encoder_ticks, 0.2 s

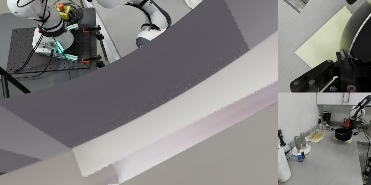R joints -35 28 5 -112 -4 141 1, 537 -314 145, 1 0 -100, 49 87 1, 4. Camera 366 -777 1100, 4 38 -92, 100 -9 0
1646,2366,2103,775,2007,3651,2060,4

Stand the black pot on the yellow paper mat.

1612,2427,2099,873,2008,3609,2005,0
